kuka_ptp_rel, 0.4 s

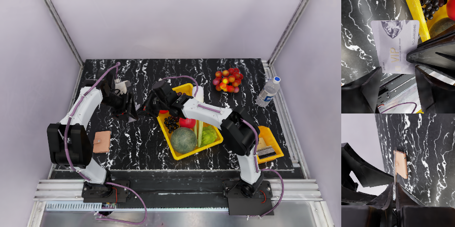R joints 49 116 88 -7 -15 71, 309 168 156, 32 76 -56, -7 -57 -82, 2. L joints -4 92 75 -62 31 -1, 283 200 150, 13 -52 -85, -13 -85 50, 53. Camera -172 14 963, 50 1 -86, 0 -100 -1

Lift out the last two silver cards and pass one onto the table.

R: PTP_REL {A1 -0.08, A2 0.40, A3 0.58, A4 -0.51, A5 -1.04, A6 -0.55}
R: GRIP(1.1)
L: PTP_REL {A1 0.11, A2 -0.01, A3 0.00, A4 -0.09, A5 -0.01, A6 0.10}
L: GRIP(50.6)
